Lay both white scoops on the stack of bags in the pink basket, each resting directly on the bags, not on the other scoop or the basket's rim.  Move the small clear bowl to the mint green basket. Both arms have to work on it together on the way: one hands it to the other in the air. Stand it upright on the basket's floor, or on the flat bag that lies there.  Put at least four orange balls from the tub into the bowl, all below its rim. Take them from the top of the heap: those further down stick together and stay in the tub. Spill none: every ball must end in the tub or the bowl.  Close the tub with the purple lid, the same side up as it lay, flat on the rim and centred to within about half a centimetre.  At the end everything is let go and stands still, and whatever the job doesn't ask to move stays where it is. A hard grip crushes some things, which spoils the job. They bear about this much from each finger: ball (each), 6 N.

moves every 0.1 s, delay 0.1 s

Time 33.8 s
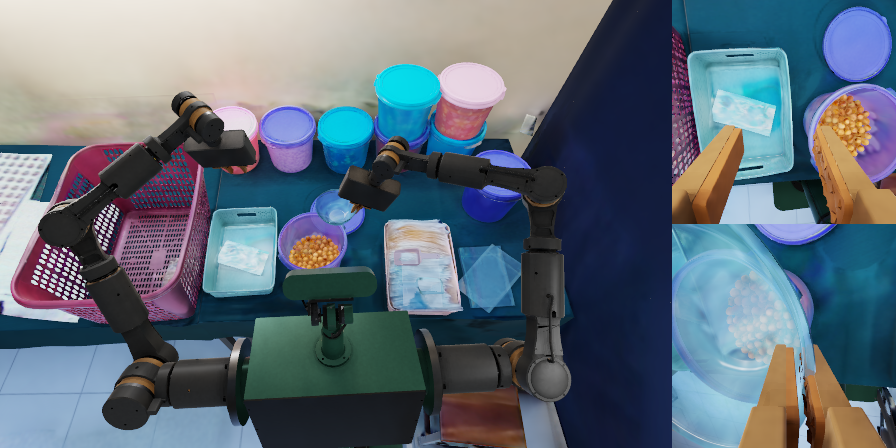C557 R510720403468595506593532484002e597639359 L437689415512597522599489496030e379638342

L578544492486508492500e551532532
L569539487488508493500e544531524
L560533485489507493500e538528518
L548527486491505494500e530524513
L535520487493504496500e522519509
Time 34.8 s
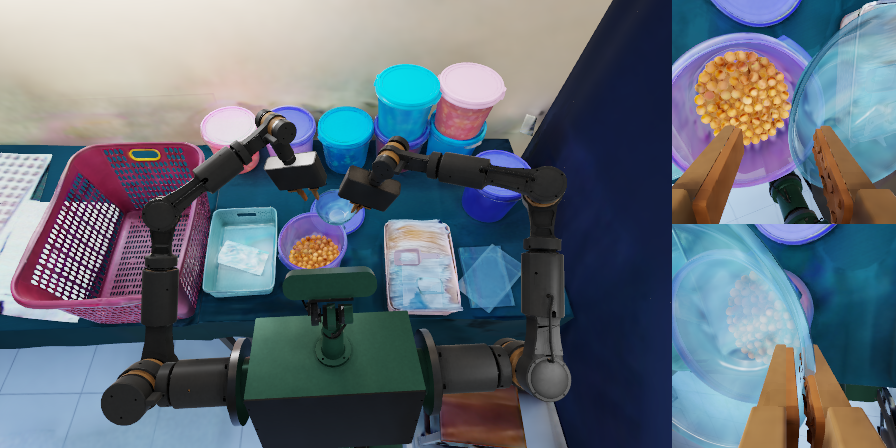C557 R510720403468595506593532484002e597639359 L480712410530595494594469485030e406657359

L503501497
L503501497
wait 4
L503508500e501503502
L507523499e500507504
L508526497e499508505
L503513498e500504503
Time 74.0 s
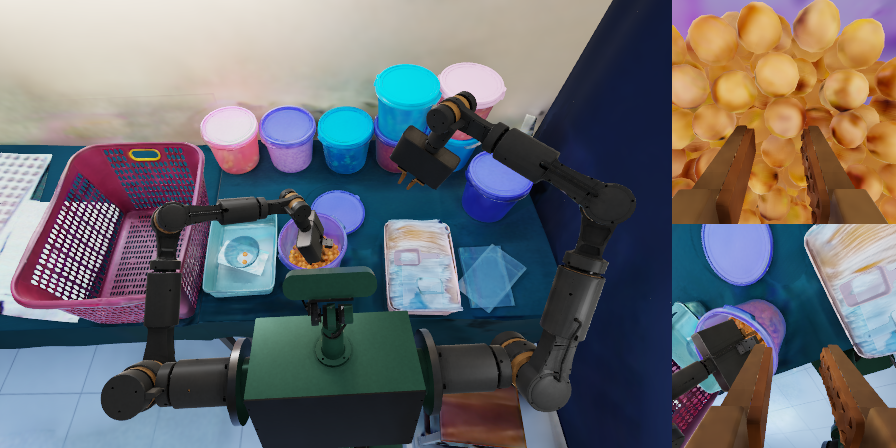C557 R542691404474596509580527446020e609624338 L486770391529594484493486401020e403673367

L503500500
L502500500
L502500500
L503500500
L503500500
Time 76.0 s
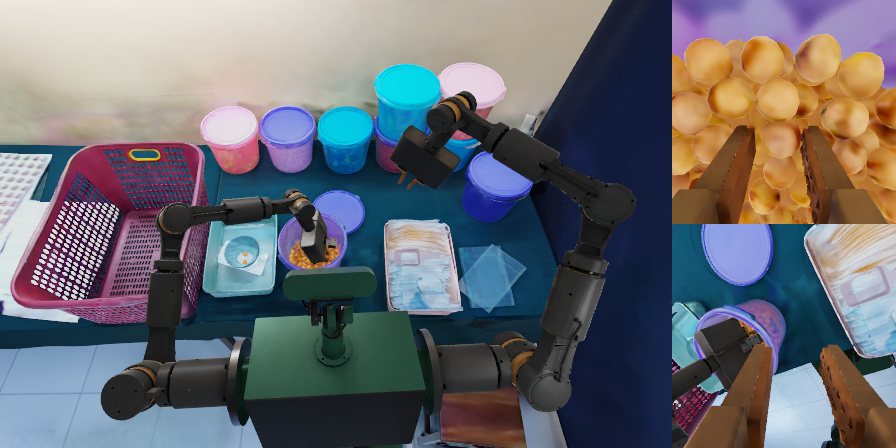C557 R542691404474596509580527446020e609624338 L489770391529594484493486401018e406673367

hold
hold
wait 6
L497491501
L494482503
L490472506
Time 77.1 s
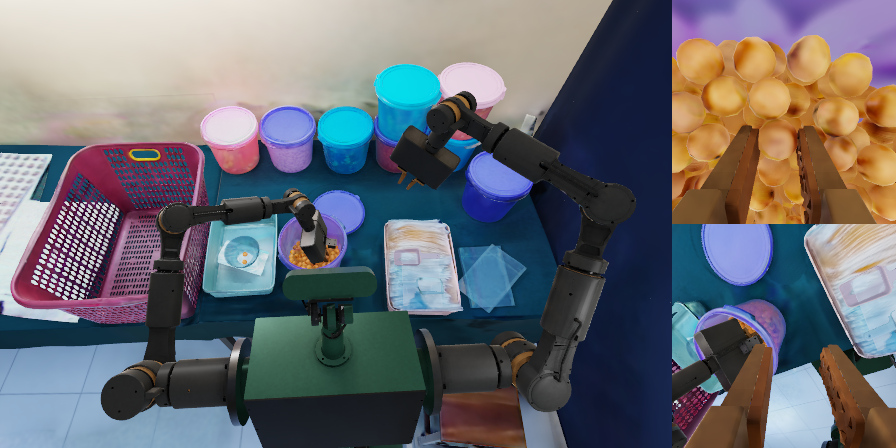C557 R542691404474596509580527446020e609624338 L488768391529594483493485401016e405672367

L486465507
L478466508502500502500
L471467508503500504500
L466470507503499505500
L462472507504499505500
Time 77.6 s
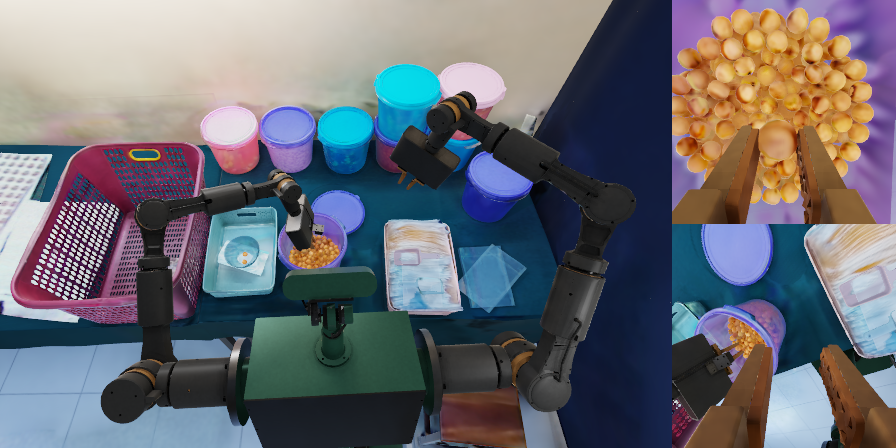C557 R542691404474596509580527446020e609624338 L477751394525596485494486401016e397662363

L461473507504500505500
L461472507504500506500
L463473507504499506500
L462473507504499505500e478486488
L479484504502500503500e486494494
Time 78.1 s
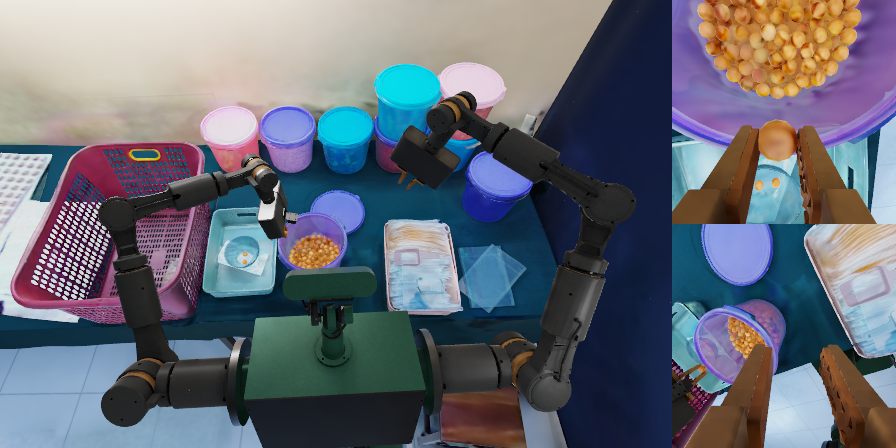C557 R542691404474596509580527446020e609624338 L455737396514599492497492400016e387652357

L496496501
hold
hold
hold
L490511506501499501500e495502501
L466538517504497504500e485509504
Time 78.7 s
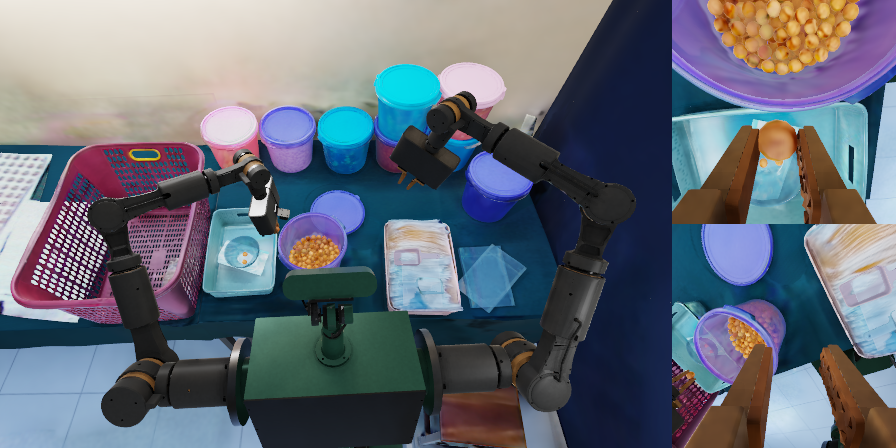C557 R542691404474596509580527446020e609624338 L451734397512599494497494400016e382651355

L440568523506496508500e475516507
L425586513505498509500e470522508
L427586495502501507500e468523507
L441574481498502504500e471522505
L466546481497502501500e482514503
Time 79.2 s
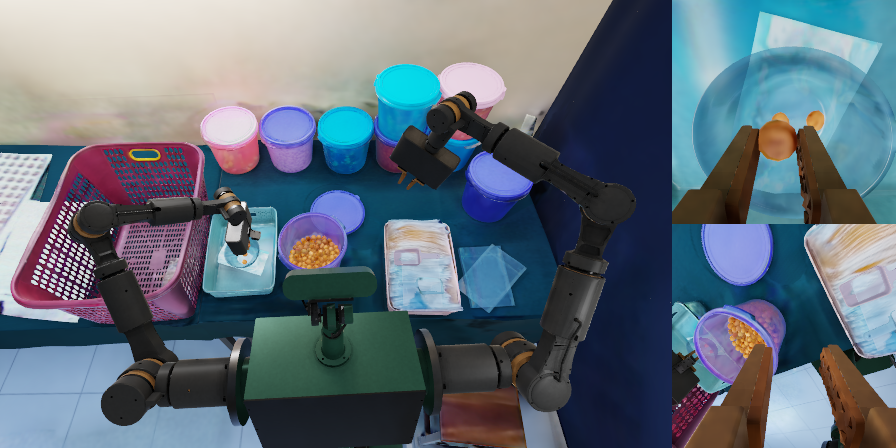C557 R542691404474596509580527446020e609624338 L422768403501600503499503400015e371659358

L487518491e493505501
L497502498
hold
hold
hold
L500500500500500500510
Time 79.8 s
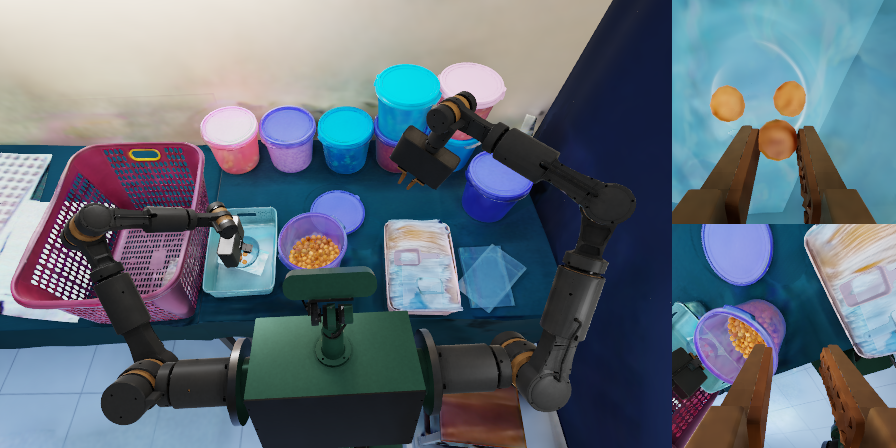C557 R542691404474596509580527446020e609624338 L413781397500600499498499400015e366663358

L500500500500500500510
hold
hold
hold
hold
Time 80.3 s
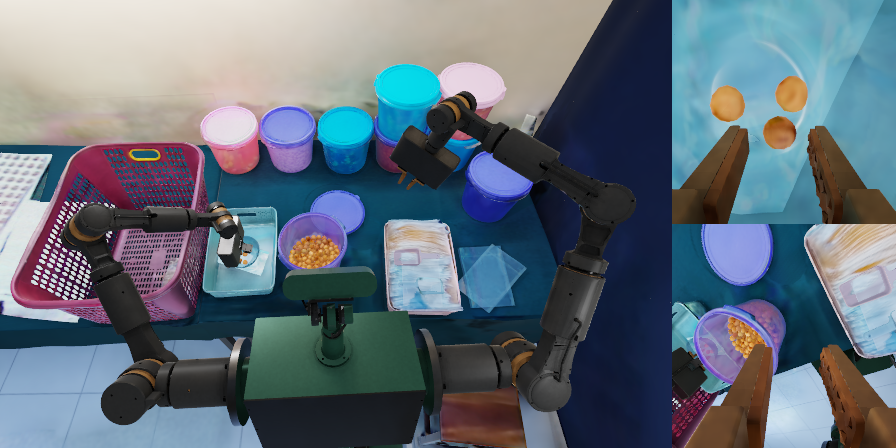C557 R542691404474596509580527446020e609624338 L413781397500600499498499400025e366662358

L500489500
L500478500
L501466501501500500494
L501457501501500500494
L511459501500494499500
L521465500500488498500
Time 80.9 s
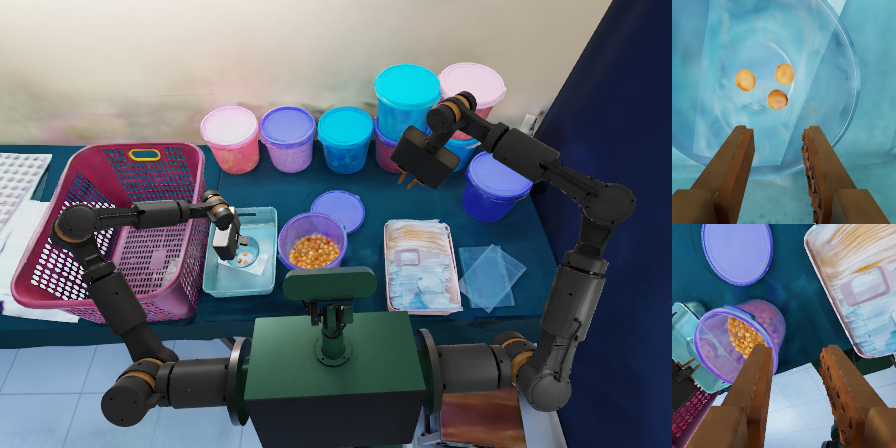C557 R542691404474596509580527446020e609624338 L413767397499600499498499400020e364656354

L528472499500485498500
L530477499500483497500
L531478498499483497500
L530479498499483498500
L531479498499483498500
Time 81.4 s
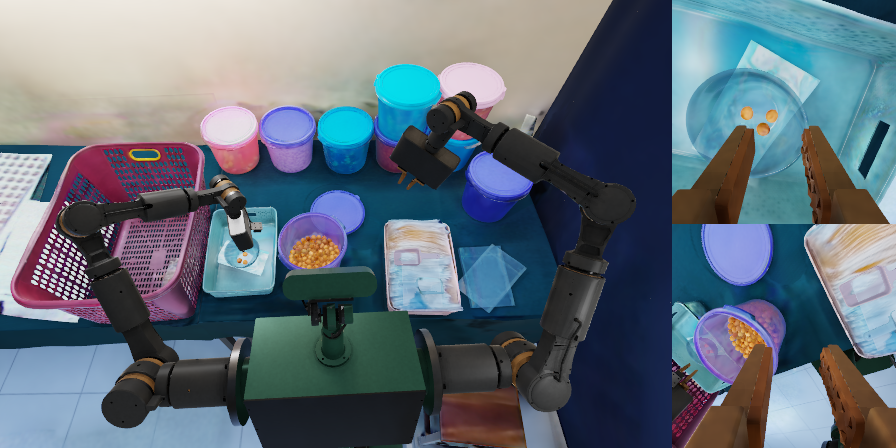C557 R542691404474596509580527446020e609624338 L429751396505600498530497405020e374648351

L531479498499483498500
L530479498500483498500
L530479498500484498500
L531479498499483498500
L531479497499483497500
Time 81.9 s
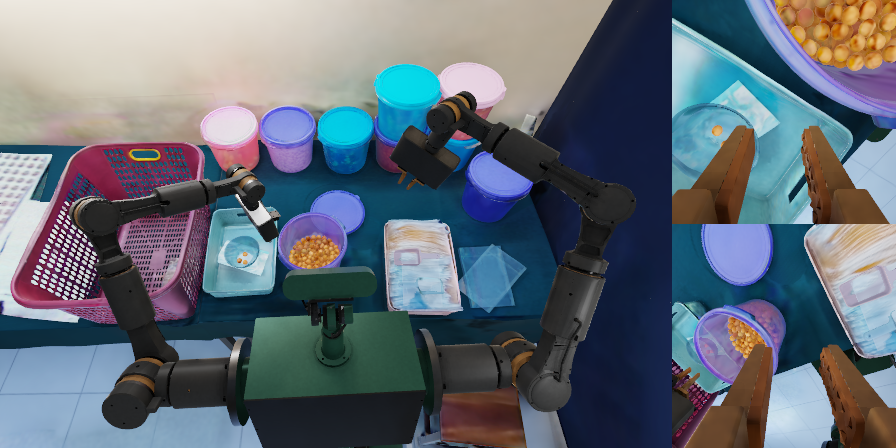C557 R542691404474596509580527446020e609624338 L446740396510599499560493420020e386641348

L530479498500483497500e512498498
L530479498499483498500e511501501
L532478497499484497500
L532479497499483498500
L531478498499483498500e516500499
